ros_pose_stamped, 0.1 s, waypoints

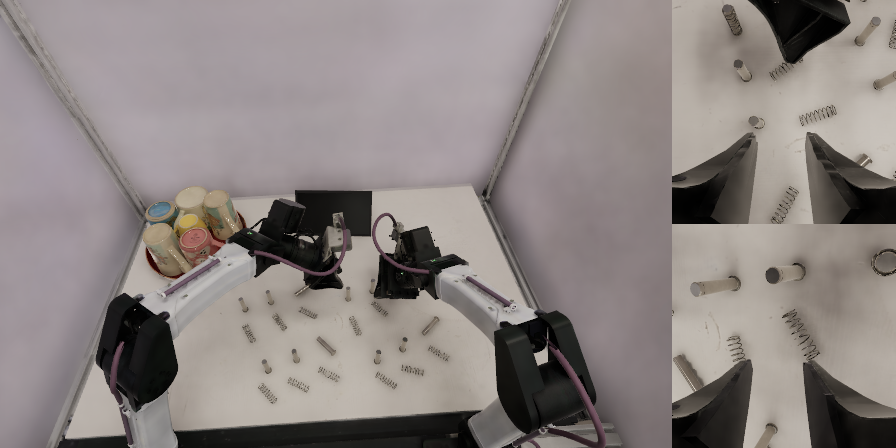R 339 -167 87, 47 36 -80, 10 -93 -36, 39. L 343 -57 168, 0 -83 -55, -100 0 1, 36. Camera -105 -46 859, 66 -1 -75, -5 -100 -3
right_pose: {position: {x: 0.3392, y: -0.1668, z: 0.0870}, orientation: {x: -0.950, y: 0.000, z: -0.248, w: 0.190}}
right_gripper: {position: 0.0385}
left_pose: {position: {x: 0.3425, y: -0.0568, z: 0.1677}, orientation: {x: 0.626, y: -0.620, z: 0.331, w: 0.337}}
left_gripper: {position: 0.0365}

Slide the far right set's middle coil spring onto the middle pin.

right_pose: {position: {x: 0.3514, y: -0.1554, z: 0.0769}, orientation: {x: -0.886, y: -0.166, z: -0.396, w: 0.175}}
right_gripper: {position: 0.0377}
left_pose: {position: {x: 0.3437, y: -0.0576, z: 0.1633}, orientation: {x: 0.635, y: -0.615, z: 0.326, w: 0.335}}
left_gripper: {position: 0.0367}
